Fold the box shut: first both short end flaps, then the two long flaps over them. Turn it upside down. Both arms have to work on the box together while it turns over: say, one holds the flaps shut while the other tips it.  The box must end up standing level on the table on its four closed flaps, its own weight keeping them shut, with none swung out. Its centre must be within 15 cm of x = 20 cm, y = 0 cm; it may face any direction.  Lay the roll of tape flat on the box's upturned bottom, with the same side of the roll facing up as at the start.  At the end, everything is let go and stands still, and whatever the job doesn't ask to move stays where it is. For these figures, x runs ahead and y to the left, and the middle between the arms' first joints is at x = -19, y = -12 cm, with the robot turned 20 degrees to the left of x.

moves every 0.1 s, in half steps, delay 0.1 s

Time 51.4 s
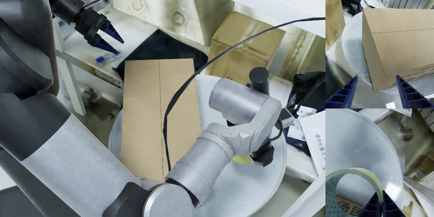C553 R559689353535592519545501411007e493622294 L465686451581552472477483404060e357612450

R448470530500488497494
R447492520500492500494
R447496520500492500494
R439500522500492500494
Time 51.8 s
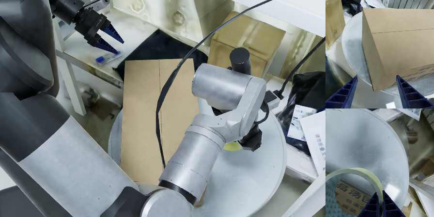C553 R550682358534591522552501414007e492622292 L465686451581552472477483404060e357612450

R434502523500492500494
R434502523500492500494
R433502524500490500494
R435502524500492500494
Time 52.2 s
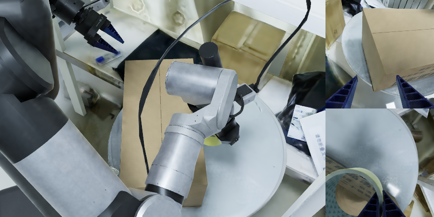C553 R537682362533591523556501417007e489625291 L465686451581552472477483404060e357612450

R435502524500492500494
R431504525501490502494
R437504523501492502494
R443510521500494500494e497504502
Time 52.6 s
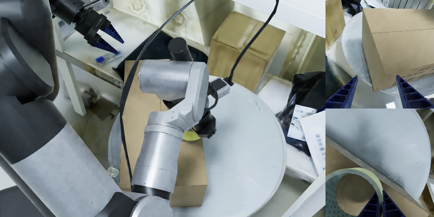C553 R524683367532591525561501421007e485628291 L465686451581552472477483404060e357612450

R449514519500494500494e498502501
R458512514500494500494
R467508513500496500494
R476514508
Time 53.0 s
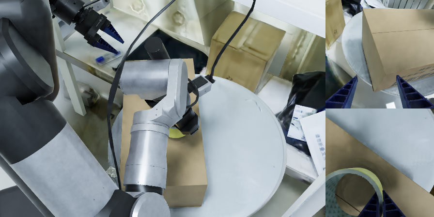C553 R514685371531591526563501423007e484629292 L465686451581552472477483404060e357612450

R486518505
R490518503
R490516500e502496496
R491514502e505496496
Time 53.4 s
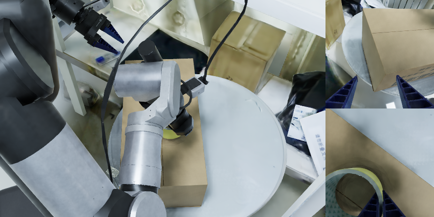C553 R511688371531591527564501423007e482631293 L465686451581552472477483404060e357612450

R496512501
R495512504
R494510502
R496506501
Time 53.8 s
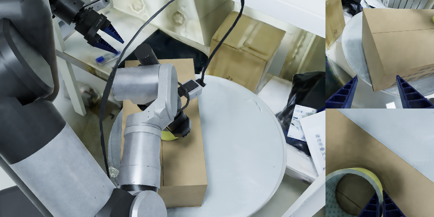C553 R510690372531591526564501423007e482630292 L465686451581552472477483404060e357612450

hold
hold
hold
R498500501500500500530
R500500500500500500530
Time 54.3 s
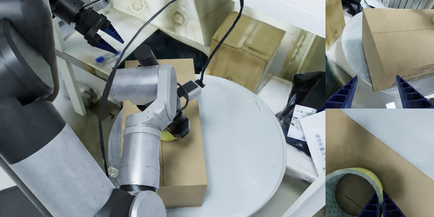C553 R510691372531591526564501423015e482631292 L465686451581552472477483404060e357612450

R500500500500500500521
hold
hold
hold
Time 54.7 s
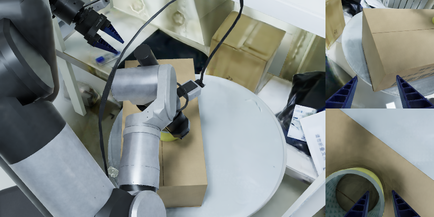C553 R510691372531591526564501423036e482630292 L465686451581552472477483404060e357612450

hold
R502470499
R503438498
R522426499505500494510
R535434493509500488510
R546446485512500486520
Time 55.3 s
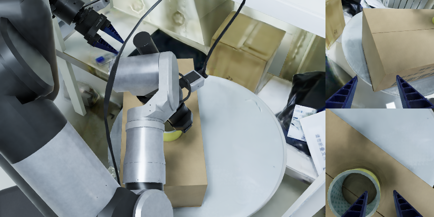C553 R512680371533590528564501423042e485628291 L465686451581552472477483404060e357612450

R554450481515500483516e505462444
R532474486510500490508e502474460
R508492497
hold
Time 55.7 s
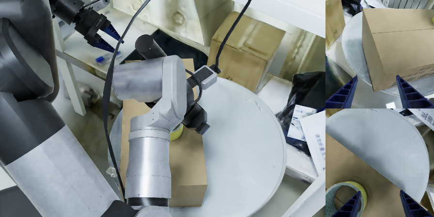C553 R520672368540585534564501423060e486623284 L465686451581552472477483404060e357612450

hold
hold
hold
hold
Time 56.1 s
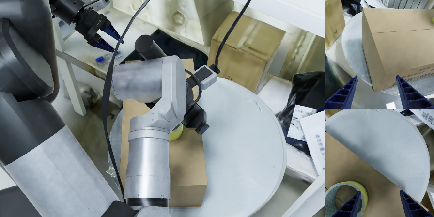C553 R520672368540585535564501423060e486623284 L465686451581552472477483404060e357612450

hold
hold
hold
hold
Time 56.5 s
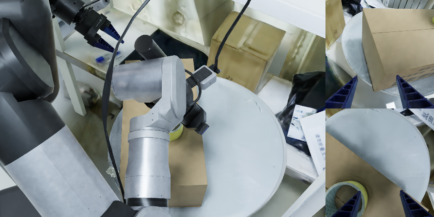C553 R520672368540585535564501423060e486623284 L465686451581552472477483404060e357612450

hold
hold
hold
hold
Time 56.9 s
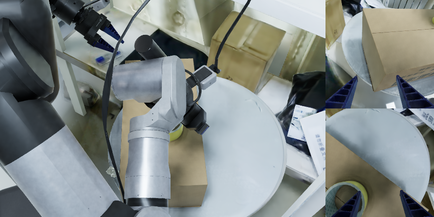C553 R520672368540585535564501423060e486623284 L465686451581552472477483404060e357612450

done
